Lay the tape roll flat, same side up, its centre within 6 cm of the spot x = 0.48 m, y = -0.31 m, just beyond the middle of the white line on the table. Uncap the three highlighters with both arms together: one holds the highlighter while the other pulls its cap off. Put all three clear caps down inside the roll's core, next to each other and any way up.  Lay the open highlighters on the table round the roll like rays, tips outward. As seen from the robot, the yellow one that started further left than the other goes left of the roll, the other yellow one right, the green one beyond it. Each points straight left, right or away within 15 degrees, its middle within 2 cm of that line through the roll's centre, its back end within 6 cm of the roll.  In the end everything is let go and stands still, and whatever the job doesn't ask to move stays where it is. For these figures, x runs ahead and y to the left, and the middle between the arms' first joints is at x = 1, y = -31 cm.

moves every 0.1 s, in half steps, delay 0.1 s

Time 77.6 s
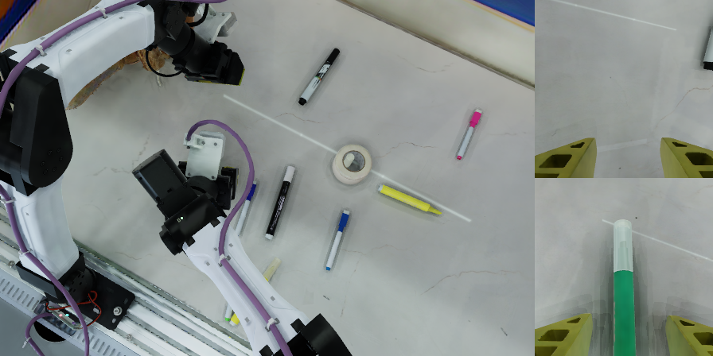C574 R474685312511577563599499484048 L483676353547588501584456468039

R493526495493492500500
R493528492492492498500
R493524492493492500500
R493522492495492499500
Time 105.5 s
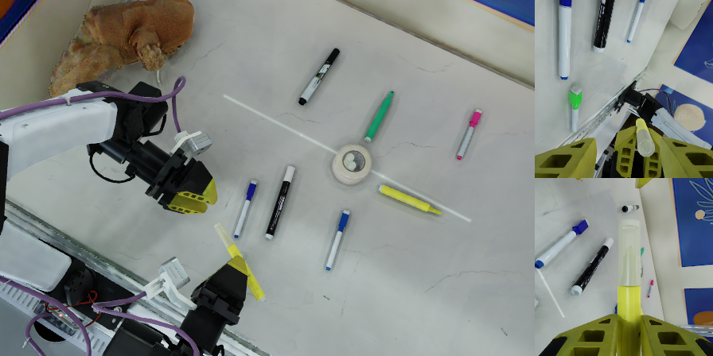C574 R489663267544527586537408511014 L479665288578535449549414515039

L503476489493500495500
L499486491492500498500
L499494494
L498498497
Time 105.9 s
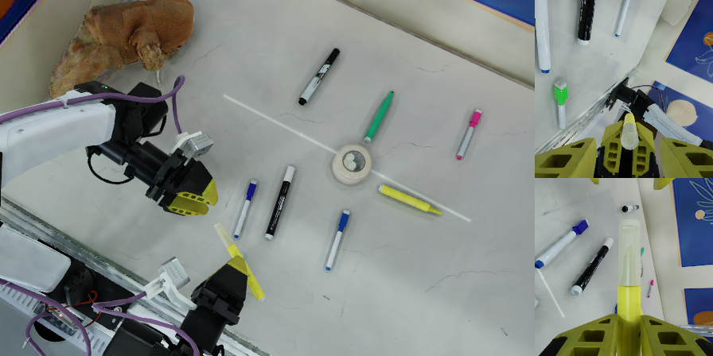C574 R489663267544527586537408511014 L479662286580531448546413518039

L500500500
hold
hold
hold
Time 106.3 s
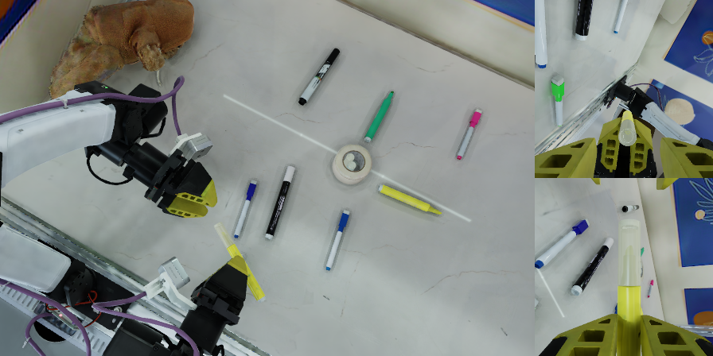C574 R489663267544527586537408511014 L479661286579531448546413519039

hold
hold
hold
hold
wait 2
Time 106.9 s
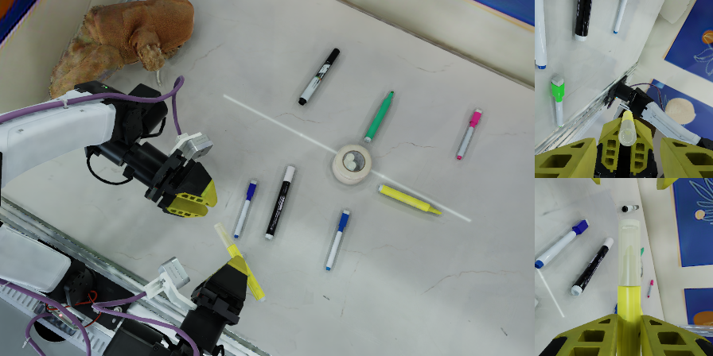C574 R489663267544527586537408511014 L479661286580531448546413518039

hold
hold
hold
L504504491501500502530
L508504482501500502530
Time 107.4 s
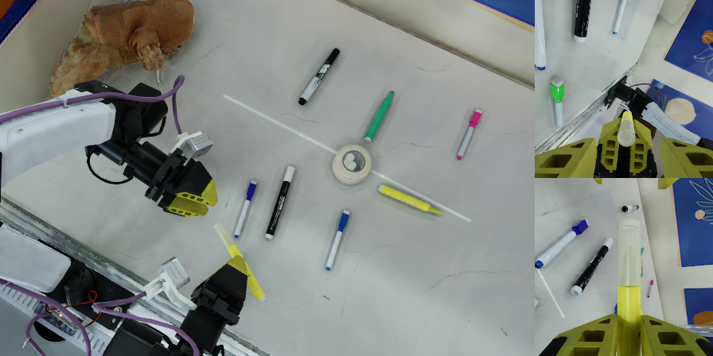C574 R489663267544527586537408511014 L479661286579531448546413518047

L517506465501498502516
L520506451
L522502462
L522498482502494496500
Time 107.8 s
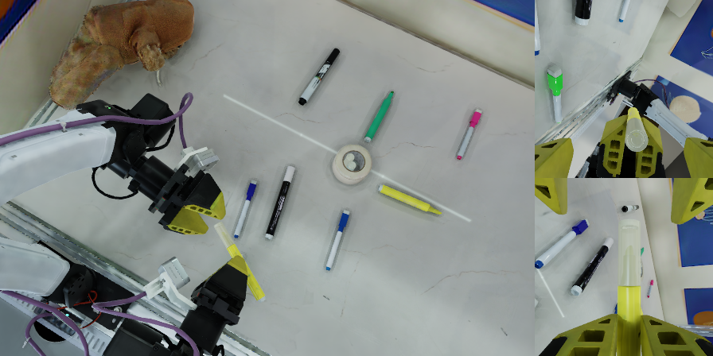C574 R489663267544527586537408511014 L481662278577532445548414518070

L518498503501492495500
L511500507501494495500
L505496504503496494500
L504494502503496494500
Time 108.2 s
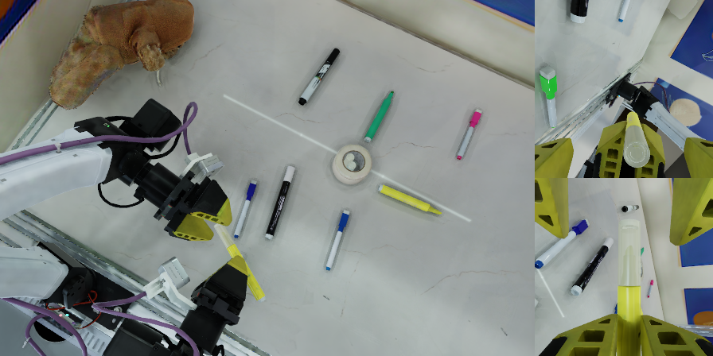C574 R489663267544527586537408511014 L483663277578533447549415519070

L503494501503498494500
L502494499503498494500
L502494499503498494460
L502496499502500496460
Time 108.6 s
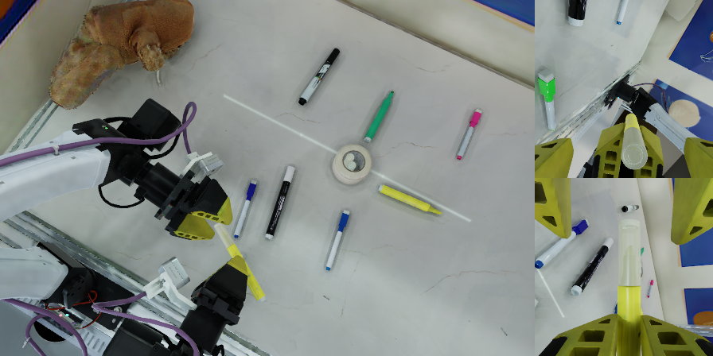C574 R489663267544527586537408511014 L483663278579532448547414519060

L500498500501500497460
L500498500500500500469
L500500500500500500479
L500502500501500502487
